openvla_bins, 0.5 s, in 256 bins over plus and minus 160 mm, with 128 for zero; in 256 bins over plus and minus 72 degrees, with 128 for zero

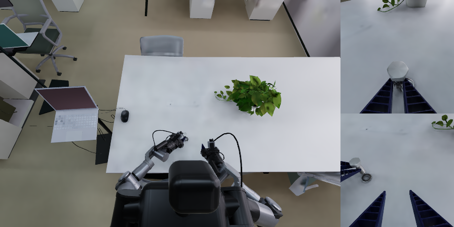R 257 221 1163, -15 -47 87, 98 -16 9, 46. L 110 177 1259, 68 -34 65, 65 68 -33, 19. Camera 1256, 1 -45 -89

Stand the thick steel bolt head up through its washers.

128 128 128 128 128 128 115 135 136 124 128 128 128 0
